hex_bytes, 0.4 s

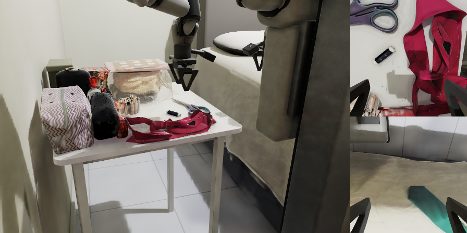R 349 278 1131, -1 100 5, -39 -5 92, 89. L 25 287 988, 1 100 -1, 26 -1 -97, 89. Camera 421, 0 38 93, 100 0 0

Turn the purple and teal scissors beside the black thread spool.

80080080080080080002E97E5B18A08227EED20024
